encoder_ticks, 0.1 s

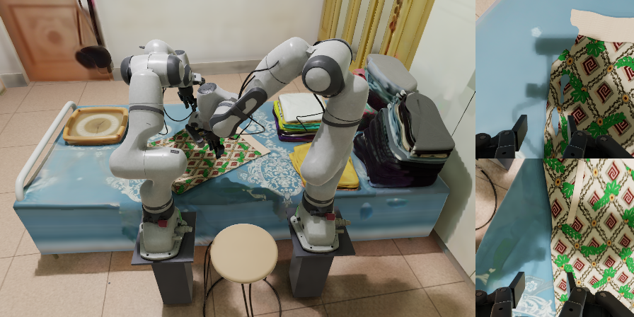R joints 49 -5 11 -143 -14 141 -51, 266 91 179, 18 -2 -98, 86 49 14, 53. L joints -2 35 -4 -96 -2 141 39, 722 228 128, 17 -9 -98, -69 -72 -5, 51. Camera -832 47 1070, 76 -4 -65, -5 -100 0
2606,1993,2168,420,1894,3651,1472,53,2027,2442,2004,953,2027,3656,2497,51

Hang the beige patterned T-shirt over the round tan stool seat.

2611,2035,2172,440,1901,3671,1472,53,2031,2473,1997,991,2028,3635,2522,52
